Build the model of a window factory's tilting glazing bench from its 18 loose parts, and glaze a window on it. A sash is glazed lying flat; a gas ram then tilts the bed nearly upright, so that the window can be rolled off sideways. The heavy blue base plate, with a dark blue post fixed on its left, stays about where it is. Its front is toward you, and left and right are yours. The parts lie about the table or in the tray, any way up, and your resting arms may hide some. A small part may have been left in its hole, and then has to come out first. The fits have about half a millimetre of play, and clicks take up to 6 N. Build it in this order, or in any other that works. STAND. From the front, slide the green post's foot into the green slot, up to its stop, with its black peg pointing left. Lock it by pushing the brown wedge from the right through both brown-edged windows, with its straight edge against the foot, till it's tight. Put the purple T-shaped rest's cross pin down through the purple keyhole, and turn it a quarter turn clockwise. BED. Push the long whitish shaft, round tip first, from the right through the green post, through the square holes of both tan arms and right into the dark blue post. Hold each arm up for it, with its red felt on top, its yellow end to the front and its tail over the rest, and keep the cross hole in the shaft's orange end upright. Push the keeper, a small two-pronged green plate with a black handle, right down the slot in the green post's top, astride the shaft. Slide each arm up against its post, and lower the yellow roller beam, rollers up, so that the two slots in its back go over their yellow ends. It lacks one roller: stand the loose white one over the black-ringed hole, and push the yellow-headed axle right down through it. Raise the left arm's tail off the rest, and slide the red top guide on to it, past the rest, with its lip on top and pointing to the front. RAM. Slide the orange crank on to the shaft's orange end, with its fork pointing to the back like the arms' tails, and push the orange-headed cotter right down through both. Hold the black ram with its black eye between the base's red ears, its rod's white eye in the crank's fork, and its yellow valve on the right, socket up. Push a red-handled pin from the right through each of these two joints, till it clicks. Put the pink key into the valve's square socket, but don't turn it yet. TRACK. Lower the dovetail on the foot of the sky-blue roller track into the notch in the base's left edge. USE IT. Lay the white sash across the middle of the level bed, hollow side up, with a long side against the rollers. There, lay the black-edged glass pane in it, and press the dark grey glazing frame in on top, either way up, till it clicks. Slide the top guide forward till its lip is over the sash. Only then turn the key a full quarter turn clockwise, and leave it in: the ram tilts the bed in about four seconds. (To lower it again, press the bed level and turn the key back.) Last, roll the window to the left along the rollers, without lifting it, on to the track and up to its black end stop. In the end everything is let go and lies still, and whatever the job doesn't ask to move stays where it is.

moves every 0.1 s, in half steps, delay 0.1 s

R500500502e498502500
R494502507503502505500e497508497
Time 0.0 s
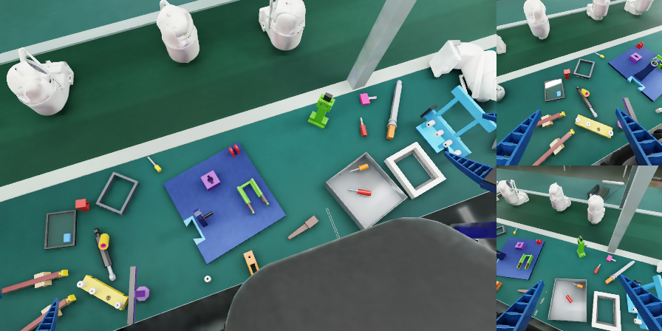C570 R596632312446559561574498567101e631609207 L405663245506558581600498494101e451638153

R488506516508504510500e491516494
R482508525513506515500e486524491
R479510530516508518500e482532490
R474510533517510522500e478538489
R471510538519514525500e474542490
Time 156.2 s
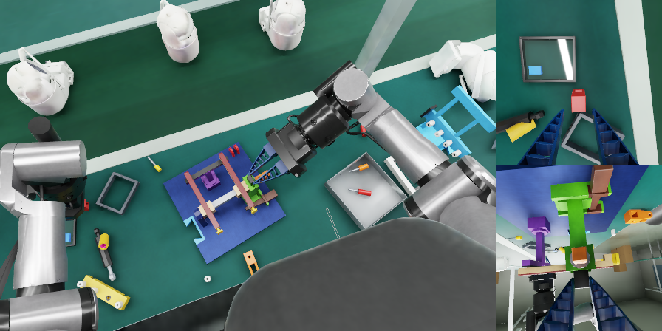C570 R505685308427551454552498415019e587636286 L399707299475597496485500599038e430634238

R502506500
R502506499
R502506499
R502504500500500498514
R500500500500500500507
R500500500500500500505
R500496500
R507490506
R516484512
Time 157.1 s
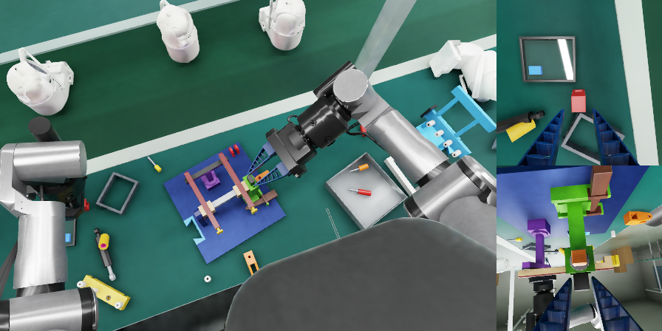C570 R505685307428551454552498415026e587636286 L399707299475597496485500599038e430634238

R523480518
R517482514
R508490508
R501494502
R500494500
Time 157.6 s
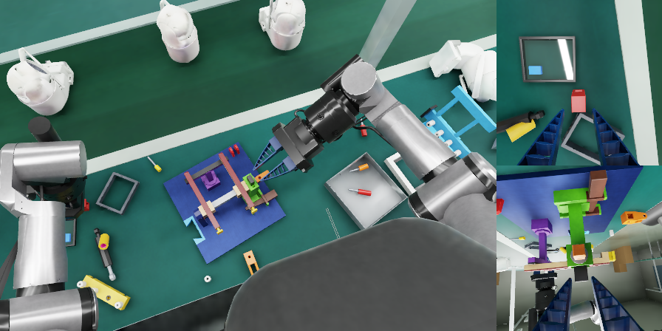C570 R509683310427551454552497415026e589635287 L399707299475597496485500599038e430634238

R500494500
R501496502
R501496502
R500496500
hold
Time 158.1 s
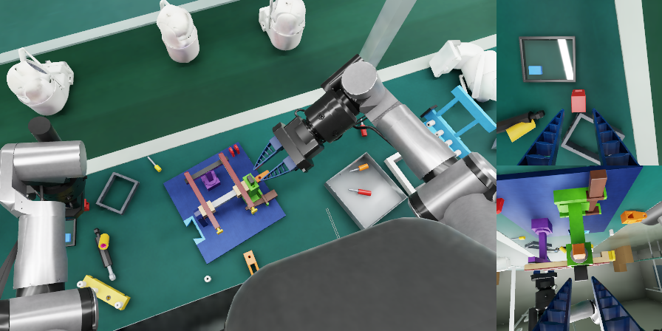C570 R509683310427551454552498415026e589635287 L399707299475597496485500599038e430634238

hold
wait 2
L498512500
L494522499
L494518499
L494518499
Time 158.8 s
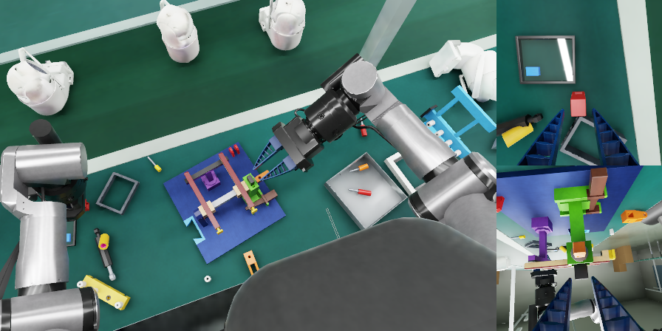C570 R508682310427551454552498415026e589635287 L399710299475597496484500599038e430634238

L494524501
L495518497
L496516499
L494520501
L496518499
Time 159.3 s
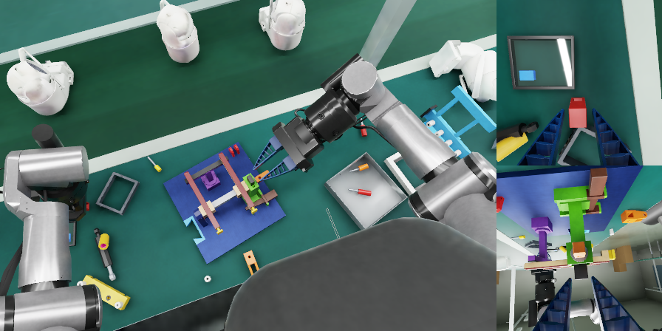C570 R509682310427551454552498415026e589635287 L397714299475597497484499599038e431634239

L494514499
L494514501
L494516499
L496514499
L498514500
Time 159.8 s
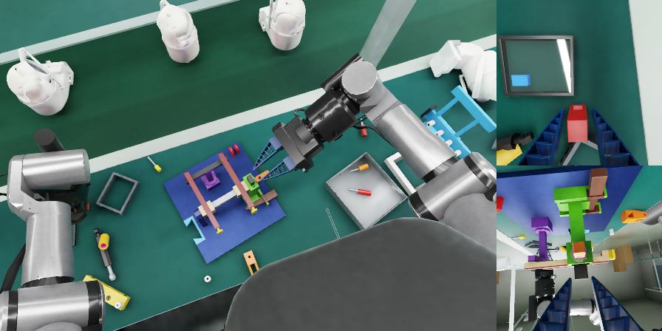C570 R508682310427551454552498415026e589635287 L396718299475597496484500599038e432634240

L498508500
hold
L498500500500500502462
L498500500500500502462
L500500500500500502476
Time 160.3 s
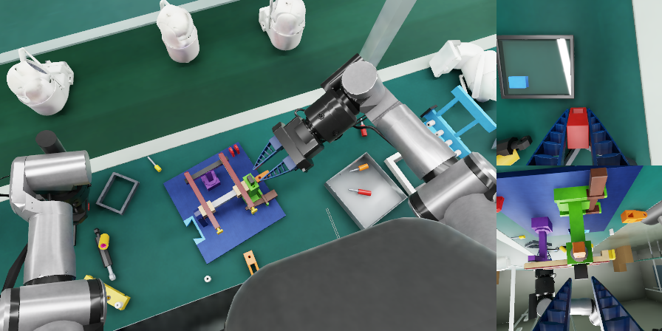C570 R508682310427551454552498415026e589635287 L396720298474597496484500599022e433634241

L500500500500500502480
L500500500500500500480
L500500500500500500480
L500488500
L500476500
L498482500
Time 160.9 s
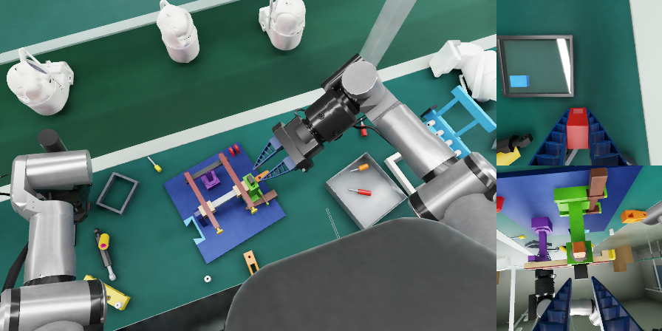C570 R508682310427551454552498415026e589635287 L396718299474596496485500599021e433634241

L499482498
L499476498
L498482501
L500494500
hold
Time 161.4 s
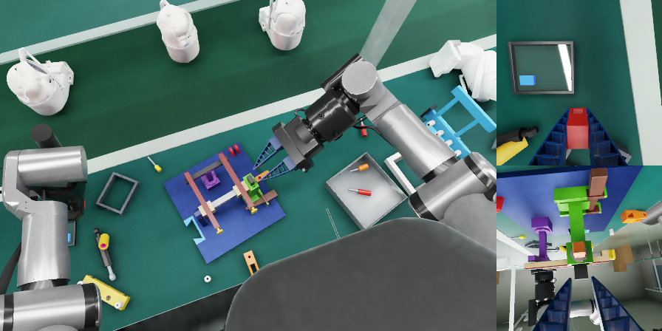C570 R508682310427551454552498415026e589635287 L396714299474596496485500599021e431634239

hold
hold
L506492512502504500490e500498502
L523474542506516501490e500492508
L553452580510534502490e500482518
L588430609514550503490e500474525
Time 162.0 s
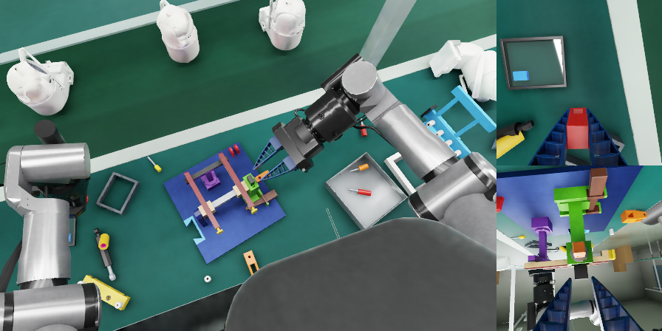C570 R508682310427551454552498415026e589635287 L400710304474596501492497600021e431632240

L619420614516562504490e500470529
L648422598511570505490e501466531
L667436567505574505490e501462531
L671452531499576506490e501462529
L658470493494572507490e500464525
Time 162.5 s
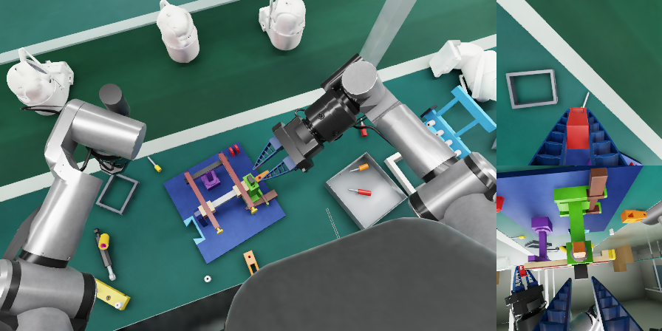C570 R508682310427551454552498415026e589635287 L435693326480595523548489587021e431625247

L635488466490566508490e499466520
L604502448486556507490e500470518
L571506451487540505490e501476515
L538504468493524504490e500484508
L513500489497510503490e499494504
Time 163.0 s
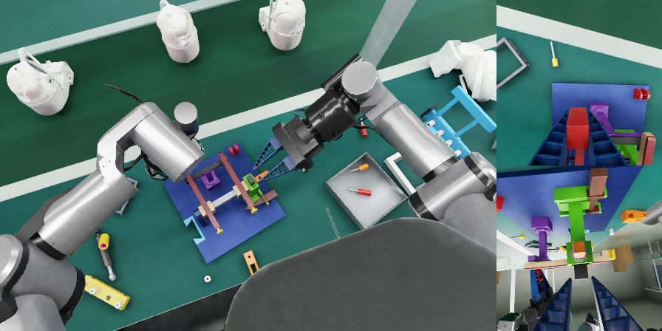C570 R508682310427551454552498415026e589635287 L463692317487597522583499556021e431618252

hold
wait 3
L502500499
L503500495
L506500493
L504502493
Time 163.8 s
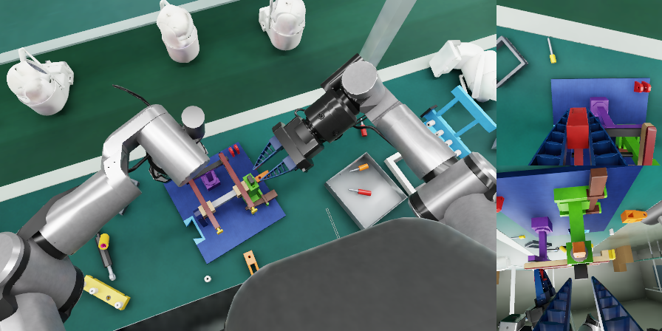C570 R508682310427551454552498415026e589635287 L465691316487597521585500553021e431617252

L501502494
L499502494
L499502494
L502502492
L502502492
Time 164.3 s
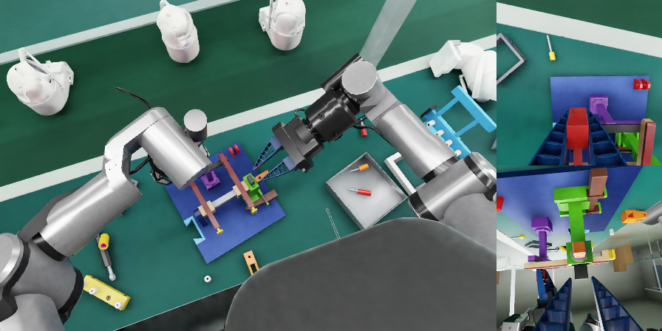C570 R508682310427551454552498415026e589635287 L466691315487597522584500553021e431617252

L502502492
L502502492
L502502492
L501504494
L499502498
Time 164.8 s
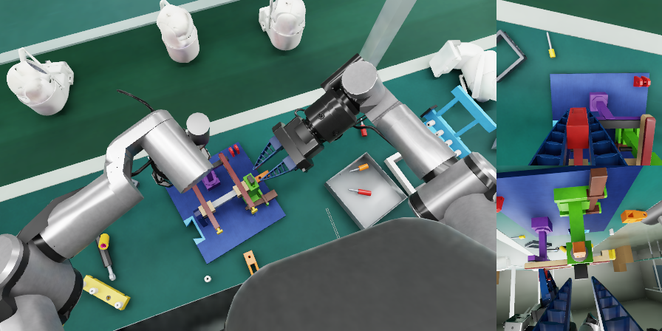C570 R508682310427551454552498415026e589635287 L466691313487597521585500553021e431618251

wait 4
L499496498507500504490
L501490496513500507490
L504492491511502507490
L507496489507502506490
L507500487
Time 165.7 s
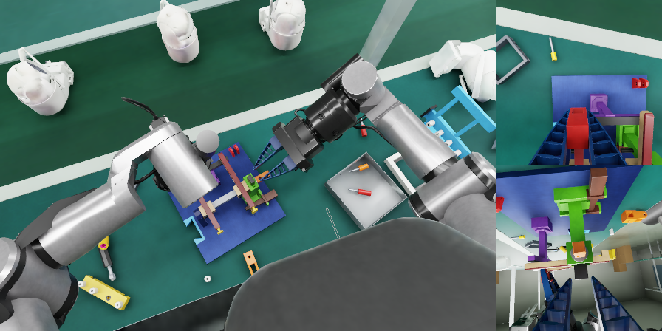C570 R508682310427551454552498415026e589635287 L467690312483594528585499553021e429618250

L509502486
L509502488
L507502487
L507502487
L507502489e495490503
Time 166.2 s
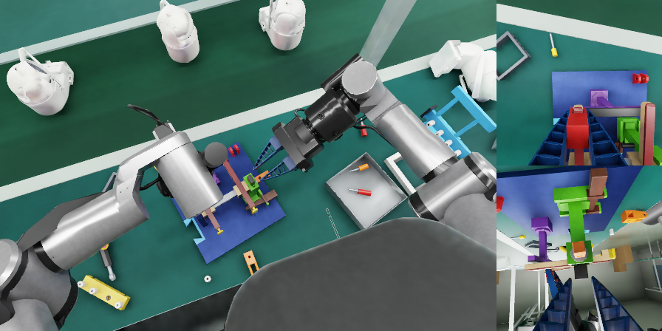C570 R508682310427551454552498415026e589635287 L468690309482594529585500553021e429619250

L506502491e497488503
L506500493
L506500493
L506500493
L506500493
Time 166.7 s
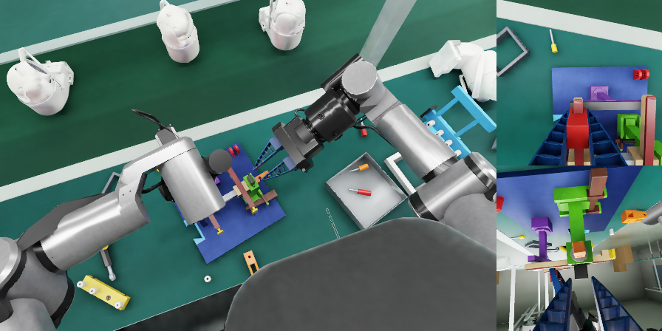C570 R508682310427551454552498415026e589635287 L469690308482594529585500553021e429618250

L504502493
L504502493
L504502493499500498490
L504502493e497488503
L506504493497500497490e499486506
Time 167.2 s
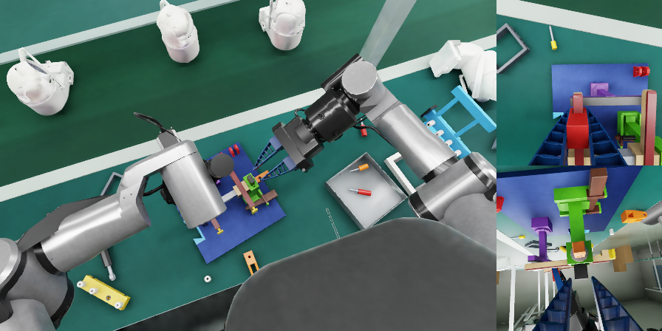C570 R508682310427551454552498415026e589635287 L470691306482594529585500553021e429618250

L503502495
L502504499493500496490
L502506500489500493490
L501504504491498494490
L501500504
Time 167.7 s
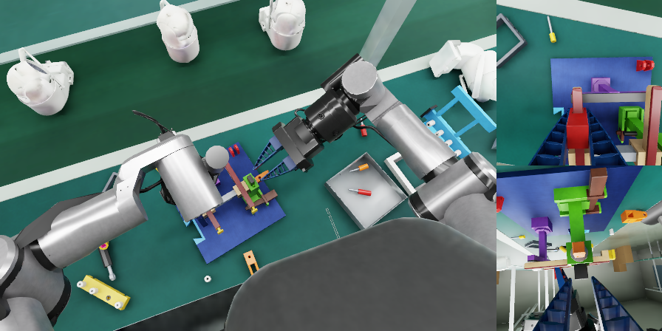C570 R508682310427551454552498415026e589635287 L471692305485596523585500553021e429616250

L501498504
hold
hold
L500500500500500500514
L500500498500500500507
L500500498500500500505
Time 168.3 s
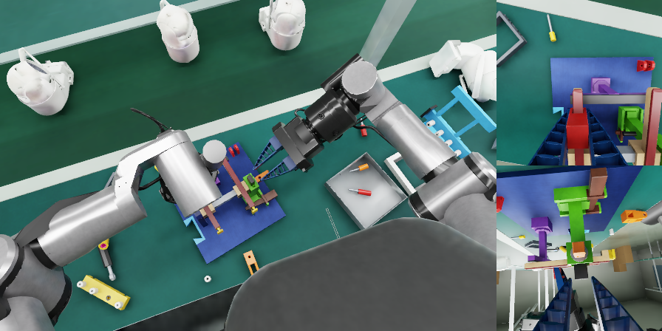C570 R508682310427551454552498415026e589635287 L471692305486597522584500554025e429616251

hold
L501490496
L501478494
L503470495
L503470495
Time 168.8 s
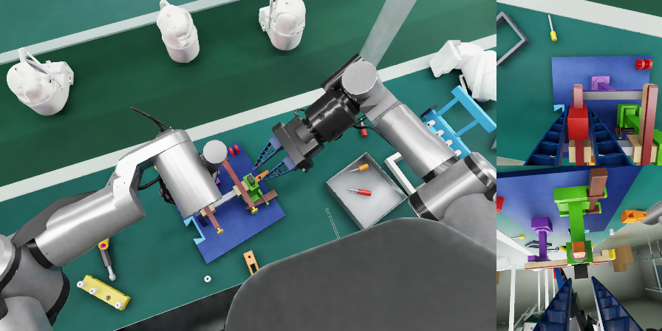C570 R508682310427551454552498415026e589635287 L471689304486597522584500554028e428615251

L503480497
L503480497
L504474493e494472507
L504468493e494466509
L501470494
